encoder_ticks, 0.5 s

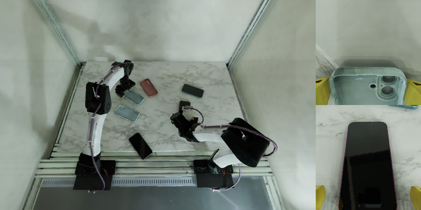R joints 46 86 25 6 40 42, 280 -179 32, 76 -14 -63, -17 -98 1, 93. L joints -14 143 124 -69 -5 -68, 477 195 15, 5 8 -100, 80 -60 -1, 75. Camera -110 -8 851, 50 -1 -87, -1 -100 1
2569,3026,2330,2122,2499,2521,93,1889,3674,3461,1258,1988,1278,75

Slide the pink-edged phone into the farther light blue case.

2569,3027,2329,2124,2499,2518,93,1887,3681,3435,1280,1987,1287,68
